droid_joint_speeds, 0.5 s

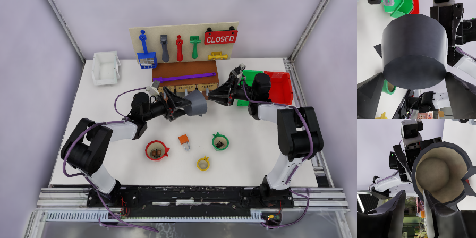R joints 5 103 52 46 -69 82, 362 -94 206, 26 97 -3, 1 -4 -100, 27. L joints -25 95 39 45 34 -72, 330 13 167, 49 -85 -16, -9 -23 97, 84. Camera -166 14 957, 49 3 -87, 1 -100 -3

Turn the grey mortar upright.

[0.12, 0.07, 0.08, 0.01, 0.10, 0.02, 0.69, 0.01, 0.01, 0.00, 0.02, 0.01, -0.01, 0.20]
